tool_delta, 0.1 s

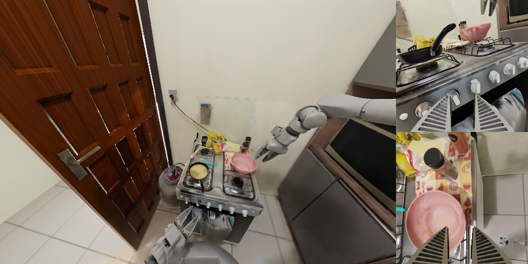R 384 507 502, -22 95 22, 95 26 -19, 40. L -17 689 287, 60 22 77, 75 21 -63, 39. Base. Camera 665, 0 53 85, 100 0 0

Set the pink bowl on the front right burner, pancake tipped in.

R499501502500500500502 L500500500500500500501 B500500500
